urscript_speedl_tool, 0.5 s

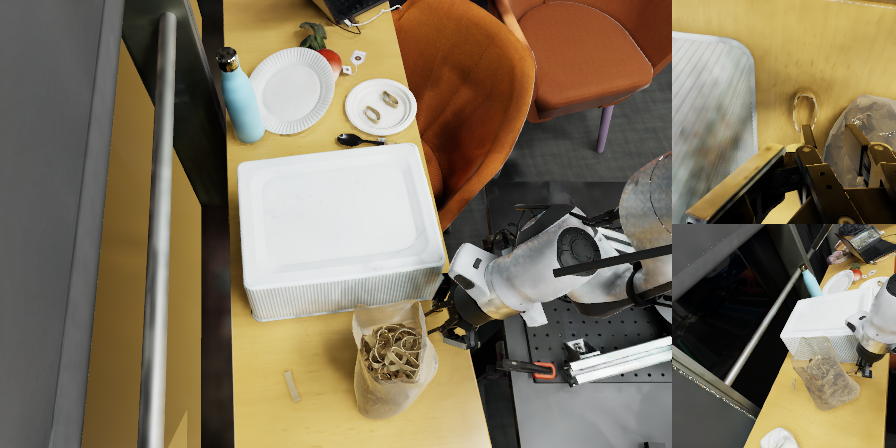R 182 940 273, -41 91 -2, 22 8 -97, 29. Camera 1009, 0 89 45, 100 0 0

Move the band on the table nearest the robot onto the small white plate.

speedl(in_tool([-0.004, -0.004, 0.050, 0.01, 0.06, -0.07]), a=5)
rq_move(224)
